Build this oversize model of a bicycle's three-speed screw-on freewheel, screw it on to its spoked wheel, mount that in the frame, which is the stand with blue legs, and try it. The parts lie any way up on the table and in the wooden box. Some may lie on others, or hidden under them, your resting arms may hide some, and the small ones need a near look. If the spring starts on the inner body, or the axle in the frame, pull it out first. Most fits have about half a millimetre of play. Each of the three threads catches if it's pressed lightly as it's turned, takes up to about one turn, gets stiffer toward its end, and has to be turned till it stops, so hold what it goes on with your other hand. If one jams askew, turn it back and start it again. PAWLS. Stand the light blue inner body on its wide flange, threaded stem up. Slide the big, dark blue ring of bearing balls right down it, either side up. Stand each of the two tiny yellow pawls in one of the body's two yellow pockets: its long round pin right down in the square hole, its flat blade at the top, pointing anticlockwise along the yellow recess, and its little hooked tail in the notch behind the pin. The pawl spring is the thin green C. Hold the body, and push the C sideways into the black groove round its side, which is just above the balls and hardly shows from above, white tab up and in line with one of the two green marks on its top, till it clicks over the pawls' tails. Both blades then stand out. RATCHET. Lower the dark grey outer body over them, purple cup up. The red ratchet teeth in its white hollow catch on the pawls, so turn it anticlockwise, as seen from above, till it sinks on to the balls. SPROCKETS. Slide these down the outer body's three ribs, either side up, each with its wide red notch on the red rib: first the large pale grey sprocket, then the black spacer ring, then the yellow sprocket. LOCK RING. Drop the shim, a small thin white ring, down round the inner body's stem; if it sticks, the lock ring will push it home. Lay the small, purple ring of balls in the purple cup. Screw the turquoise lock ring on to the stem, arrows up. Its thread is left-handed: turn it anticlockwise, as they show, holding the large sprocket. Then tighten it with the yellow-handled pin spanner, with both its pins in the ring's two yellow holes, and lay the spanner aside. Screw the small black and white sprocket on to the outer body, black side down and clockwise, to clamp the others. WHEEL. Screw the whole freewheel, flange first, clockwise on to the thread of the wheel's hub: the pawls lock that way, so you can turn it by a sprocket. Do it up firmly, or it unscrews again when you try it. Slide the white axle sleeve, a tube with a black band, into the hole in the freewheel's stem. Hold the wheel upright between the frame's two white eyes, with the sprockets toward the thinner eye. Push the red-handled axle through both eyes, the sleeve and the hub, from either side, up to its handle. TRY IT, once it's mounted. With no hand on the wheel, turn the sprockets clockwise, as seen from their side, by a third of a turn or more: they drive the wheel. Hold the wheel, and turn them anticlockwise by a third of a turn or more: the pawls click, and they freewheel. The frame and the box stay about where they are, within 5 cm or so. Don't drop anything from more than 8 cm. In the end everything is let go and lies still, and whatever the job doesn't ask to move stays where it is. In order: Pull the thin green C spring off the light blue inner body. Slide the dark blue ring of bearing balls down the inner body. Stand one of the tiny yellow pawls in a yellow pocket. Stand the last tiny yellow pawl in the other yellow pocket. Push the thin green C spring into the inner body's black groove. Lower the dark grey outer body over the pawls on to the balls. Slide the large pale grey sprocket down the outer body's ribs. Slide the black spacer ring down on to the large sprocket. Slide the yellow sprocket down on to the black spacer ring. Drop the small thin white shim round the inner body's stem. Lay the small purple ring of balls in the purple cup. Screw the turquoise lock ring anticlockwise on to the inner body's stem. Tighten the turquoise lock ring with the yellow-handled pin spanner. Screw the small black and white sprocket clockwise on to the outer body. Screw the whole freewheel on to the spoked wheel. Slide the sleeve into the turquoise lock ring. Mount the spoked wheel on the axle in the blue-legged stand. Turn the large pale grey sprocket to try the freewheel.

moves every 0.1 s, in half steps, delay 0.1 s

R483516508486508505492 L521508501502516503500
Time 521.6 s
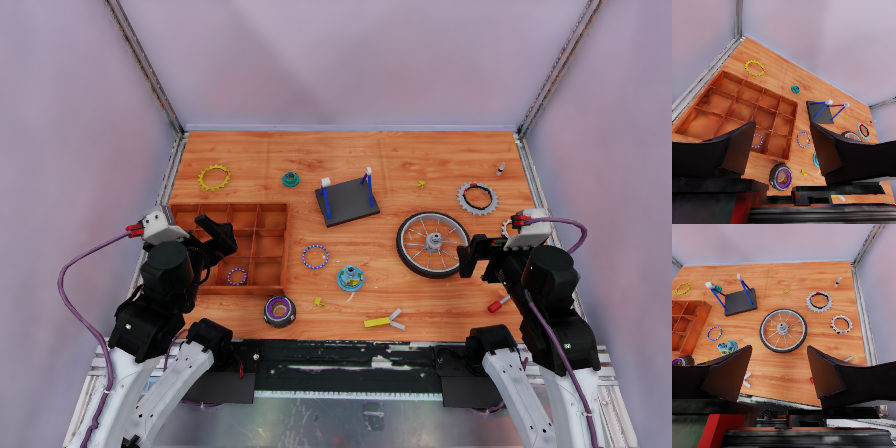C559 R572673340487534593599510510088 L431670347490526596590461520089

R468532514475518509492 L541518501503532508500
R457546523463528514486 L561526501506546511491
R478546530460548513491 L572520502510554513492
R496534534465564517486 L579512505514560512489
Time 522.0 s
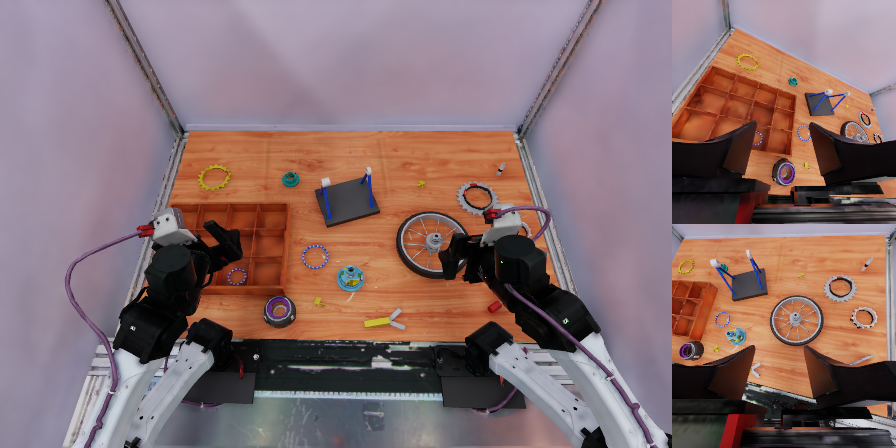C559 R562681340481550585598513514076 L436675347500528596593464510084

R488524530470560520491 L582506505516562511495
R474524525471552522486 L582504505517564509491
R468526524469548522491 L585502503519566511495
R464528522469546522487 L590500502520566510492
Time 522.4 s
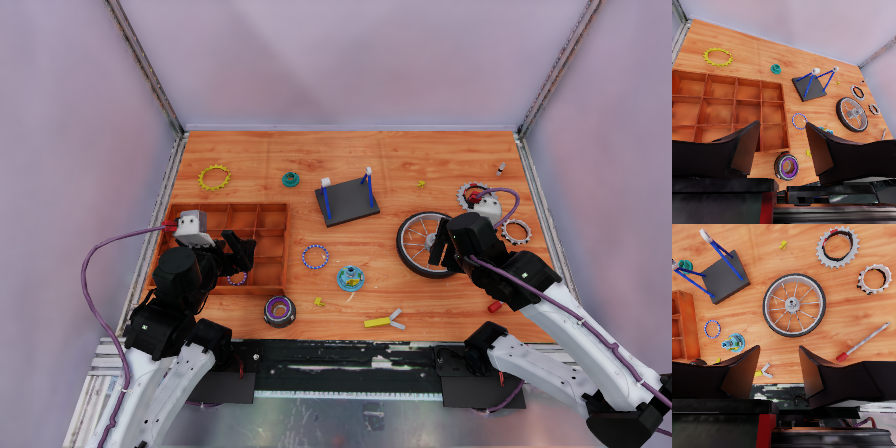C559 R558689345499567574598517486060 L445681347523528593594468487074

R459528522469542522492 L591500501520568510495
R455530520467540523486 L588502500520566510491
R451528518465538524491 L587504501520566510494
R449530519463538524486 L586504500521566511492
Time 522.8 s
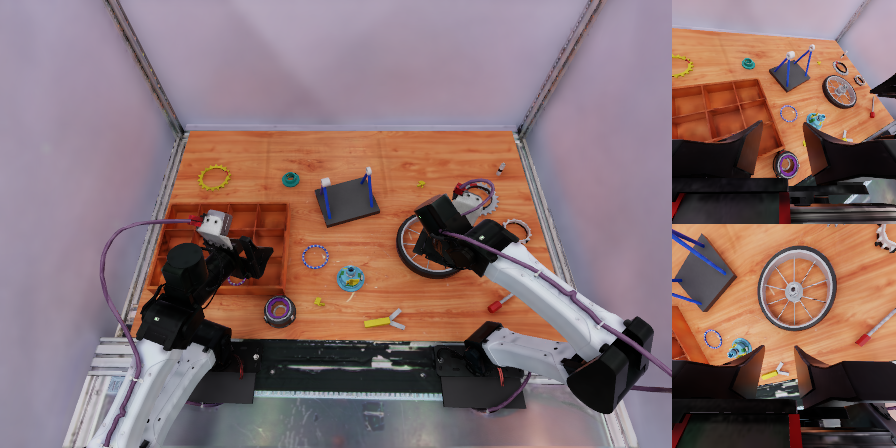C559 R552697349508581558592517464045 L456685347547528584588473460065

R449534516460538523492 L584500498523566510495
R451536515460538523486 L584500498523566507492
R451534512460538523491 L583500497525566506495
R449534512459538522491 L585500493525568506492
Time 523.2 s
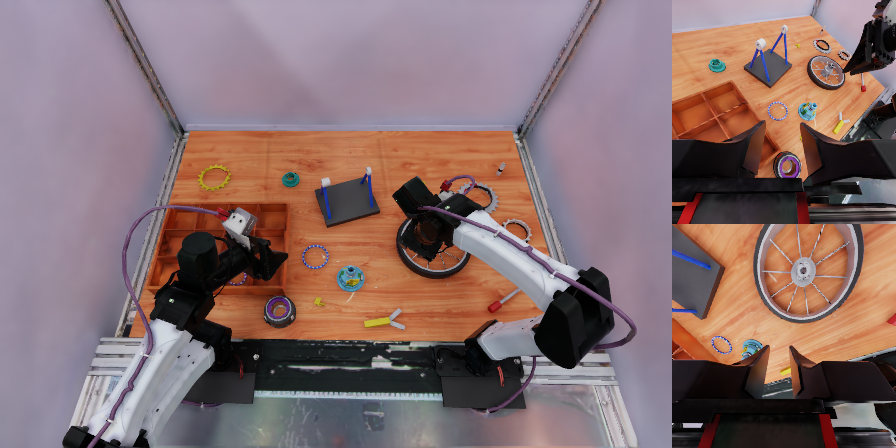C559 R543705353509592539583515446029 L466690348566530569575478438056

R449532512457538523500 L585498493525568506495
R447534510456536521500 L584498491526568505491
R449534509455536520500 L582496492526568505494
R449532509455536520500 L581490493528568501492
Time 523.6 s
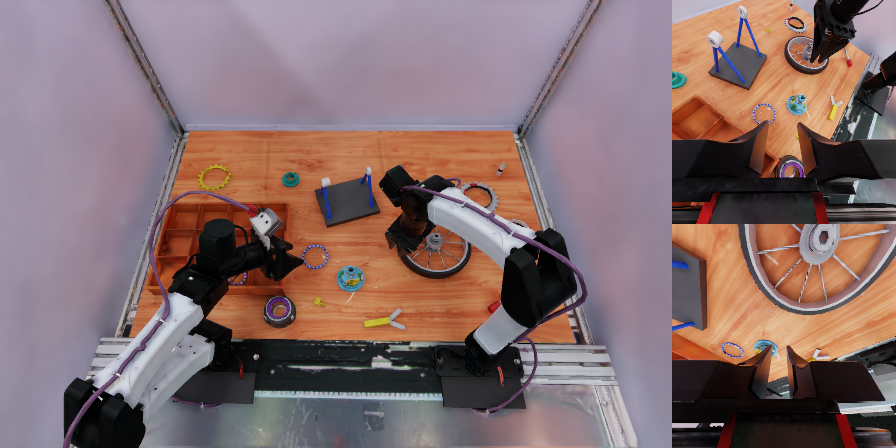C559 R535712357505598517571509430024 L477696347581535547555482419047

R448532507455536520500 L580480496530568500495
R466516498465528514500 L582476498530568497494
R483500491479518509500 L580476496530568497500
R495484486488510504500 L581480493529568495500
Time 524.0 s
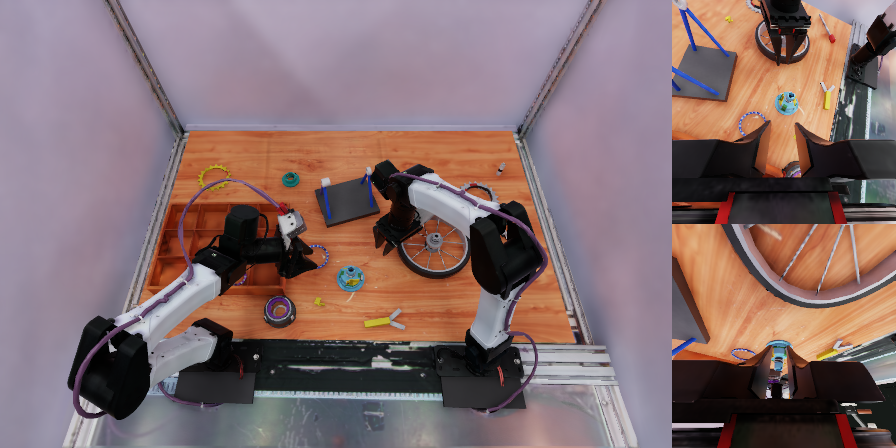C559 R528720360498600499560500420024 L487702347589539523531485406039

R500478490494508502500 L578488493526568498500
R504480492496506501500 L575494490523566497500
R504482492496504501500 L572502485518566501500
R505484494 L564508478514564502500
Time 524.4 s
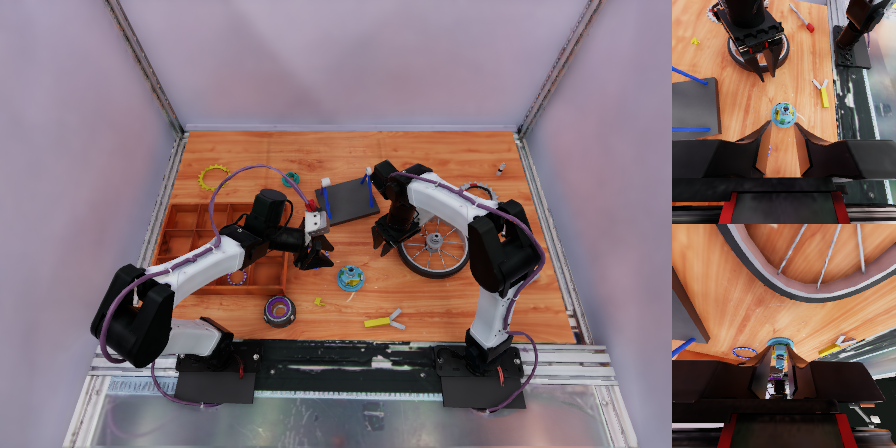C559 R527719359496600496558499418024 L498703349591541501504493400038

R505486496 L556510475511560501500
R505490496 L542506473507550500500
R503492498 L526510472503538498500
R500494500 L515510473501526494500
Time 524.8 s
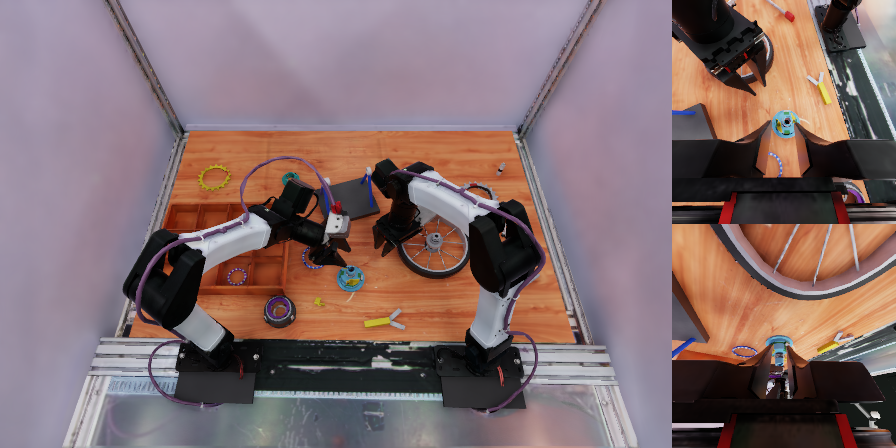C559 R527718359496600494557497418024 L506707349587545482481498402038

R498494501 L509508475500520493500
R500496503 L511506479498516491500
L511506479497516492500
L511508479497516492500
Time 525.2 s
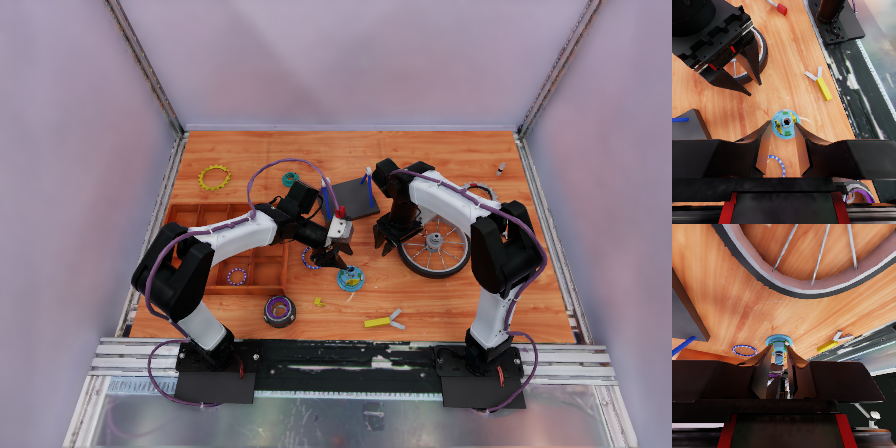C559 R527717359496600495557498418024 L507710348586547478475499403038

L513508480497514492500
L513502480498514491500
L513494480497512490500
L511490481497512490500
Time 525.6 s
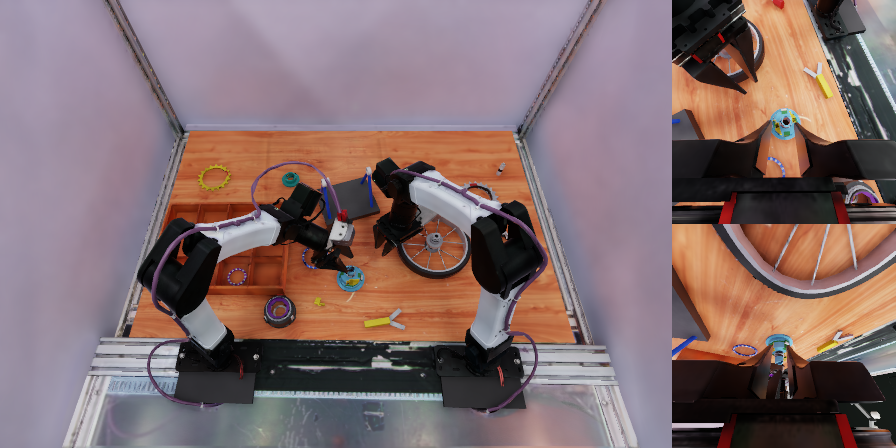C559 R527717359496600495557498418024 L507713348584548476473498404038

L511488484497512490500
L509488483497510490500
L509488483497510490500
L509488485498508491500
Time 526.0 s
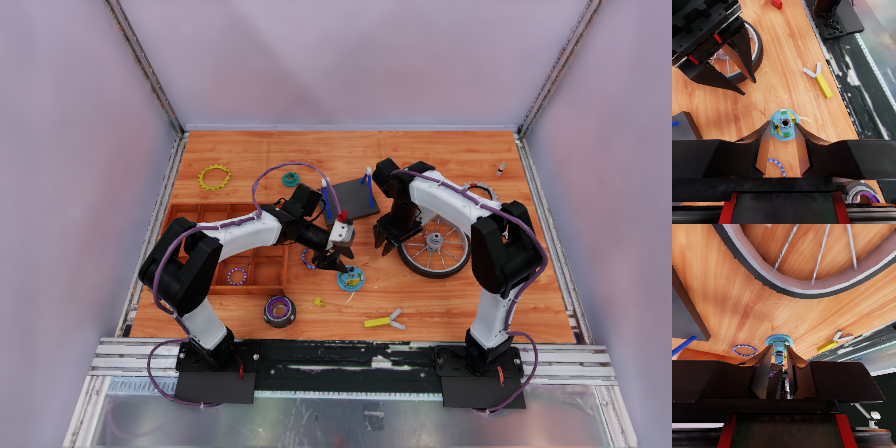C559 R527717359496600495557498418024 L507713347585547474472498404038

L507490490500506493500
L504494495
L500496497
hold
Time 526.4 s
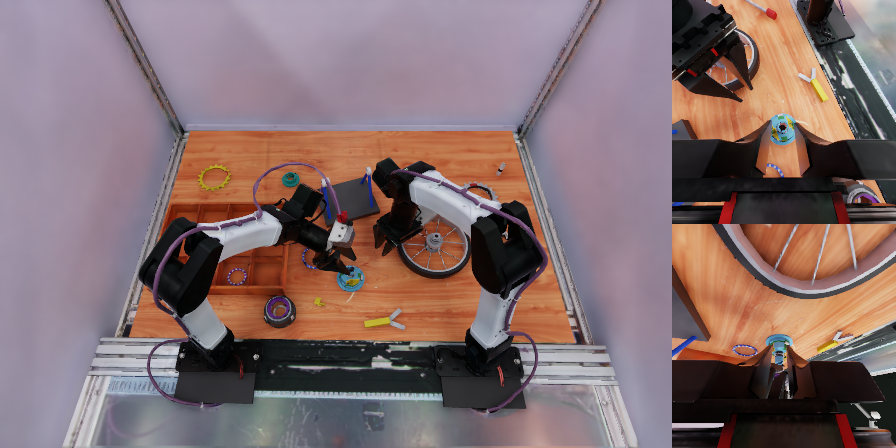C559 R527717359496600495557498418024 L509712346585543471469498405038

hold
hold
L502506499
L506510498
L507510500
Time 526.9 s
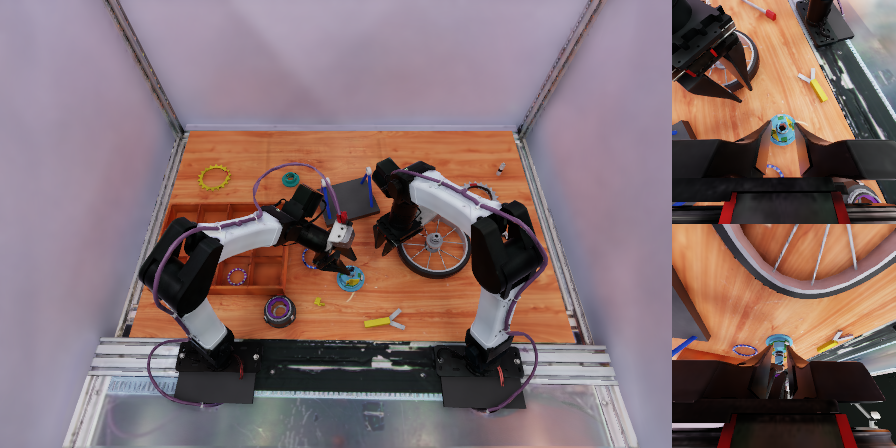C559 R527717359496600495557498418024 L509712345586543471468499405038

L506514501
L502520503
L500522503496498505500
L500526503495498506500
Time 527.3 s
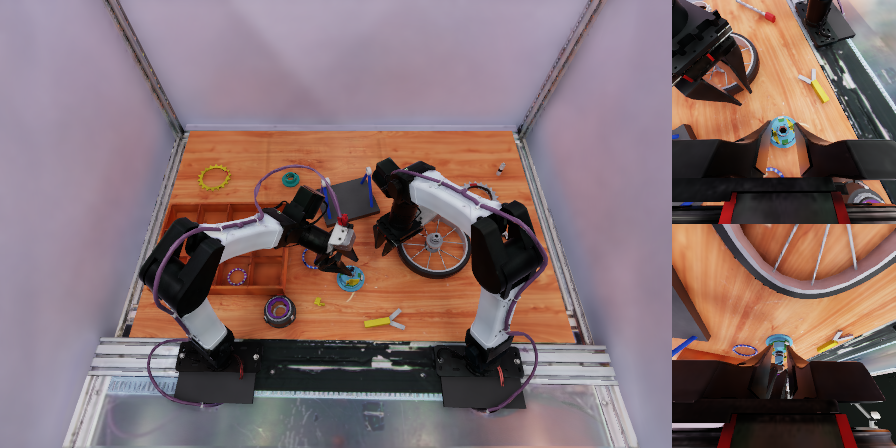C559 R527717359496600495557498418024 L510713345586542471467501405038

L500526503496498505500
L500522503496496505500
L500524503
L498526504
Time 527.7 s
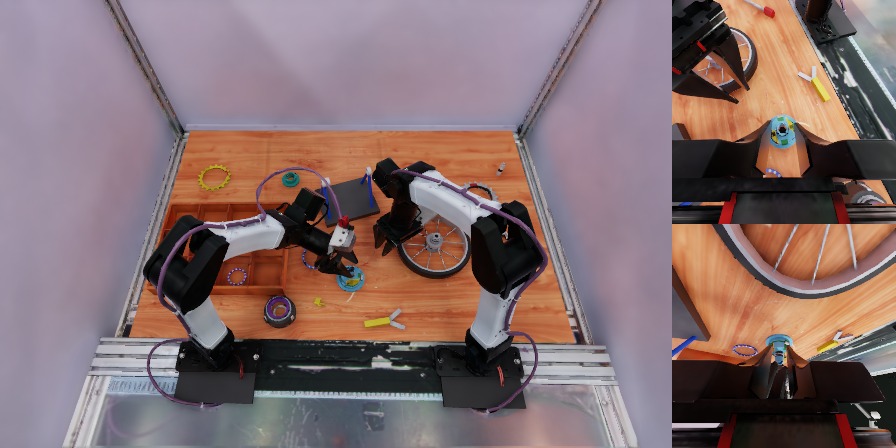C559 R527717359496600495557498418024 L510715345586543470467500405038

L498526504
L498522504
L498514504
L498512504
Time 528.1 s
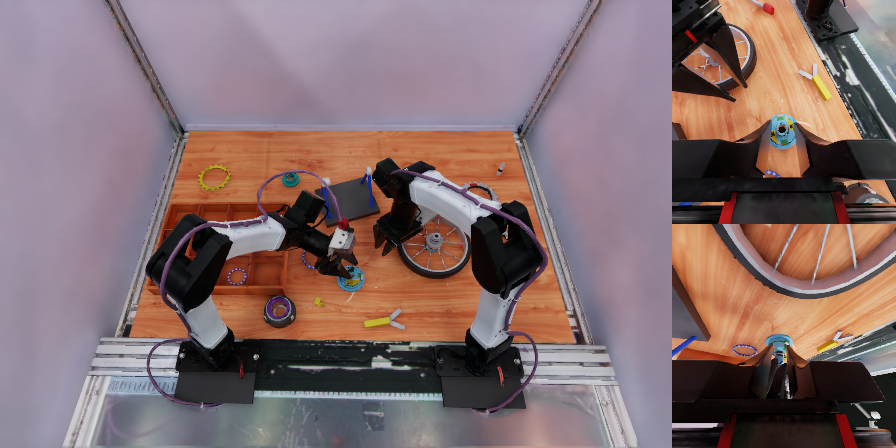C559 R527717359496600495557498418024 L510717345586543470467500406038

L498512504
L498512504
L497512502498498504500
L497508502
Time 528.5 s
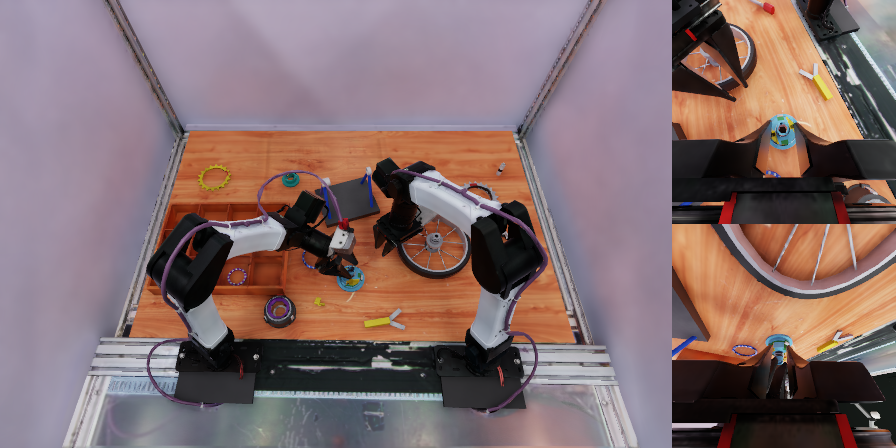C559 R528717359496600495557498418024 L510717345585543470467500405038

L497506502
L498504504
L500502503
L500502503
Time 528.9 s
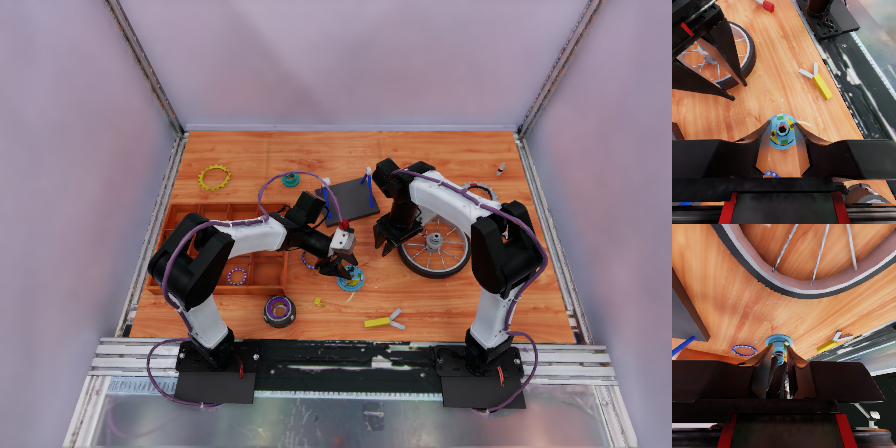C559 R528717359496600495557498418024 L510718345585543470467499405038

L500502503500498503463
L498500501498498501463
L500500500500498500477
L500498500500500500481
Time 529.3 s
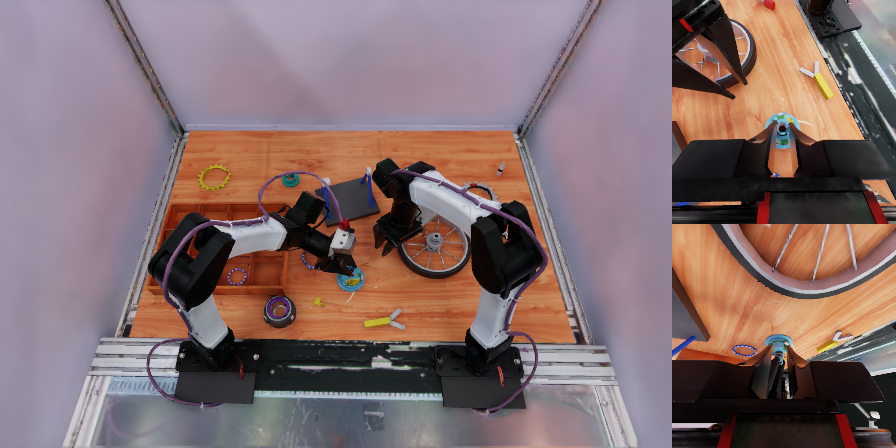C559 R528717359496600495557498418024 L510718345585544471468499405021

L500500500500500500481
L500500500500500500481
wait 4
L500494500500494500490
L500488500500490500490
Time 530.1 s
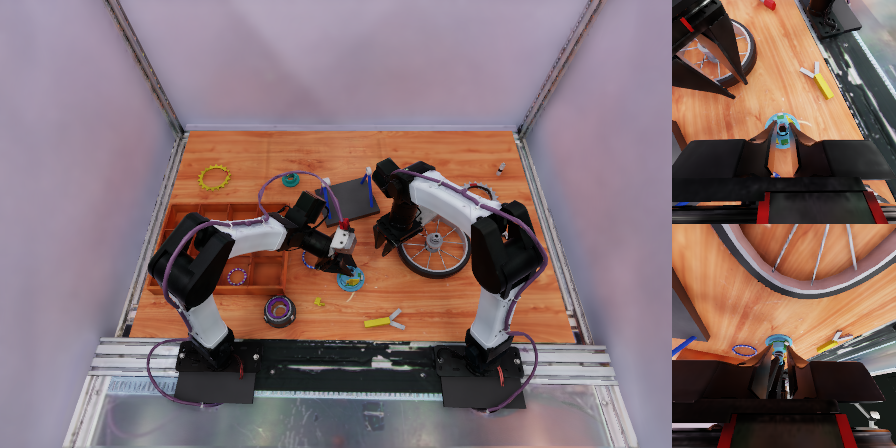C559 R528717359496600495557498418024 L510718345585543471469498405021

L500490503500474500490
L500490503501460502490
L499490506501448502490
L504490512500440500490
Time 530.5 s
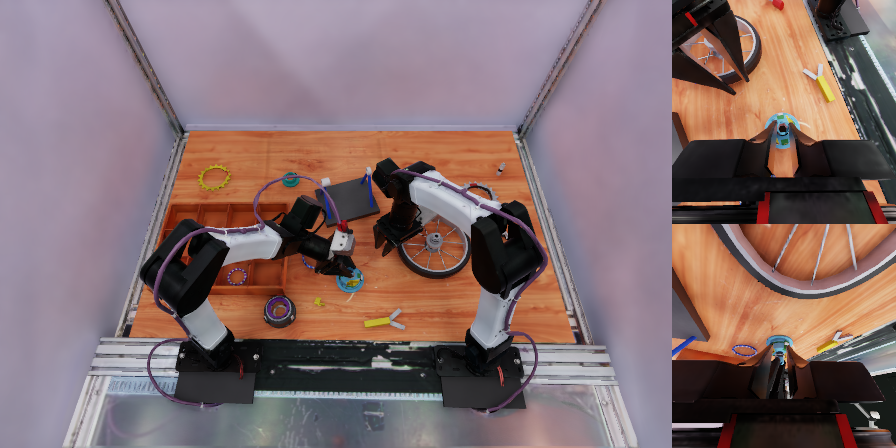C559 R528717359496600495557498418024 L509718344588544480478499402021

L505490519500436500490
L505488524500432497490
L502490526502432499490
L500490530502430499490
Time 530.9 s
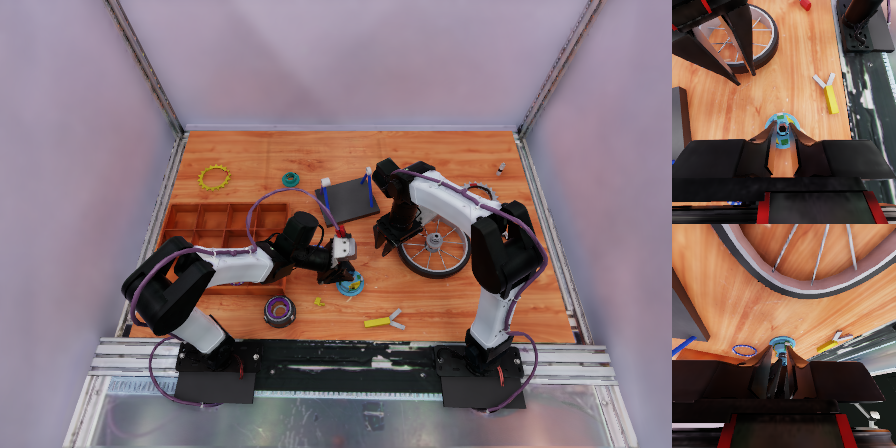C559 R528717359496600495557498418024 L510718343589545502503498400021

R482502499500486497500 L497490535502428499490
R464504500502470499500 L492490536503426498490
R450508503502456499500 L490492536504426499490
R438510505502446499500 L486492538506424498490
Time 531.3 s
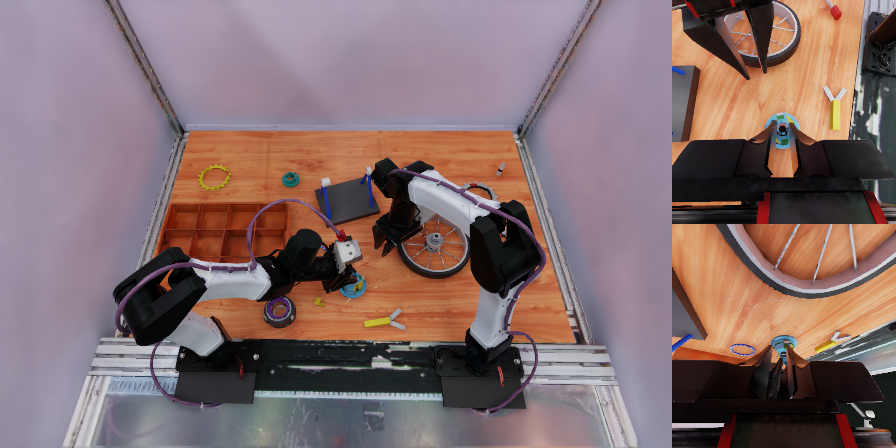C559 R526717358496600494561498421024 L511718342585546525529498404021

R440512504502442499500 L482492542507422500490
R447512500502440499500 L478492540507422500490
R456510499502440499500 L475492539507422500490
R458508497502440499500 L474492538504422499490
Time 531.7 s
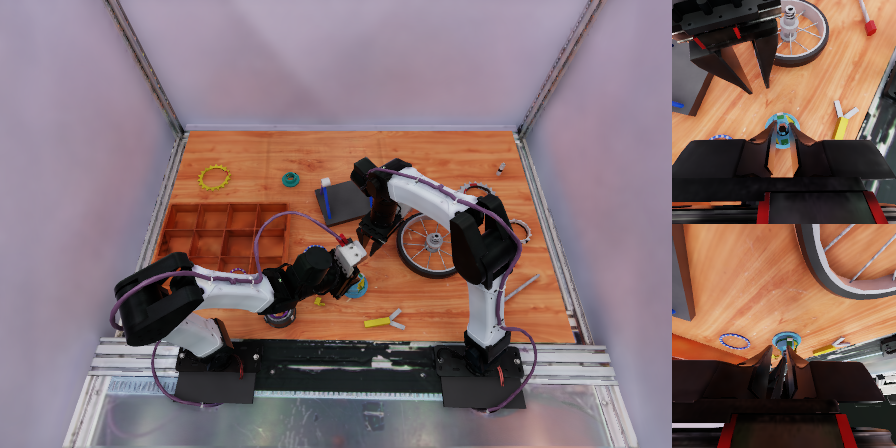C559 R518719359497600494580499440024 L511718343574546549555499417021

R460508498502440499500 L475492537504424499490
R462508496500440497500 L477490535506424501490
R465510494500440497500 L476492534506424501490
R468510494500440497500 L475492529507426502490
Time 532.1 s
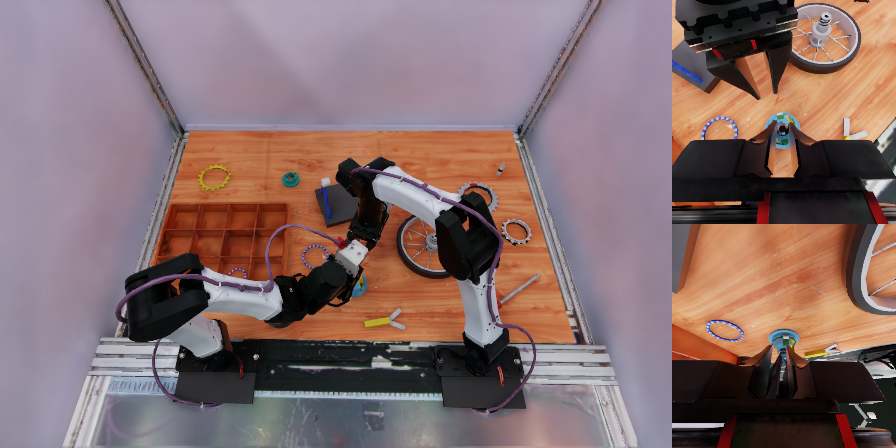C559 R513720359498600492593499463024 L510718345556546569577500437021

R478508494500456497500 L475492527506442501490
R484512495503468498500 L474492522507450502490
R488516497503478498500 L473492521507458502490
R488520497503482498500 L478492517505460504490
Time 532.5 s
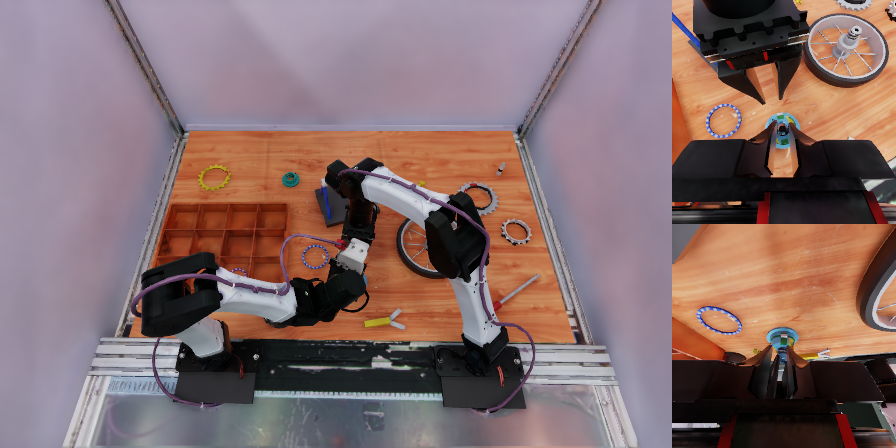C559 R510721358499600492598499482024 L510718346538546580590500457021

R486522495503484498500 L481492515505466504490
R486522498502488499500 L481498512505474504490
R487522500502492499500 L483504511506482505490
R488520501502494499500 L483504511506488505490
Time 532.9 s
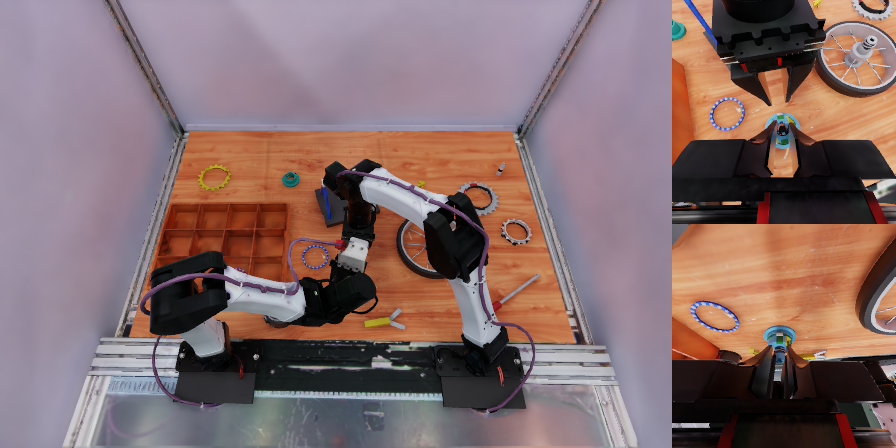C559 R510721357500600492599499487024 L509718347529545584595499468021

R488518501 L485504509506490508490
R488518501 L485502509505492506490
R488518501 L485504509505492506490
R488516501 L486504508505492506490
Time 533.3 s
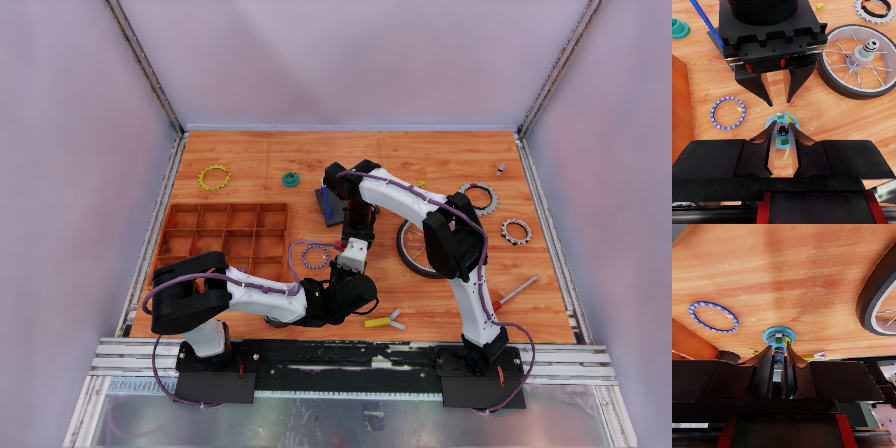C559 R510722357500600492599499488024 L509718347527545585595499470021

R491510502 L486502508505492506490
R496502501 L488502507505494506490
L491502505502496506490
R500496503 L491502505502498506490
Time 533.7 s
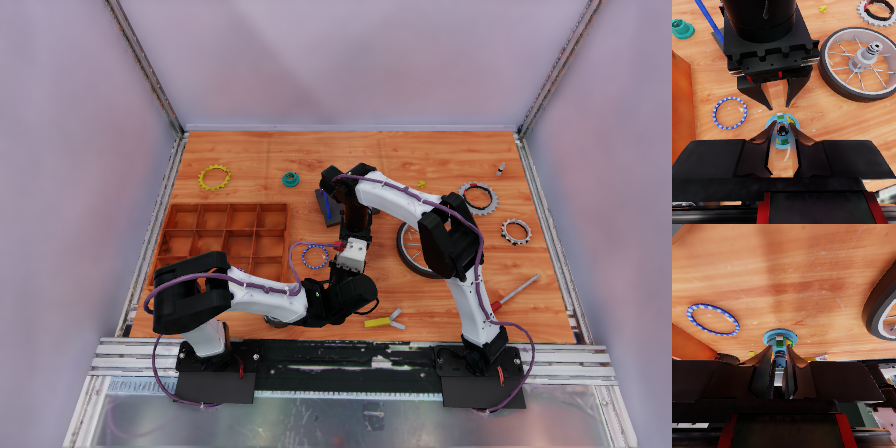C559 R509724357501600492599499490024 L508718348526543586596499472021

L492502503502498506490
L491502502502498506490
L493502500
L496502501
